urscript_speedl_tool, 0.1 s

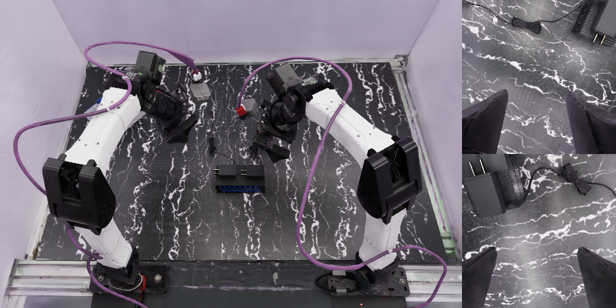R 100 824 502, -39 92 7, 22 2 97, 86. L -151 779 525, 52 83 20, 36 0 -93, 61. Camera 959, -2 87 50, 100 3 0

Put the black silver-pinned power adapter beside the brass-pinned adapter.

speedl(in_tool([-0.010, 0.012, -0.003, 0.00, 0.00, 0.00]), a=5) # right
rq_move(1) # right
speedl(in_tool([0.000, 0.000, 0.000, 0.00, 0.00, 0.00]), a=5) # left
rq_move(74) # left
